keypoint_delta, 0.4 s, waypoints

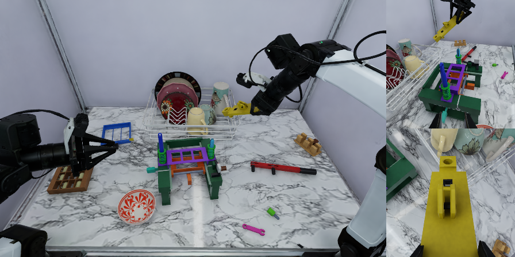R 212 379 561, -26 87 43, 59 -21 78, 51. L -212 393 387, 88 19 43, 42 7 -90, 24. Camera 652, 1 64 77, 100 -2 0

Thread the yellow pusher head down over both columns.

R468484480474475505414496450 L500500500498500504502501496
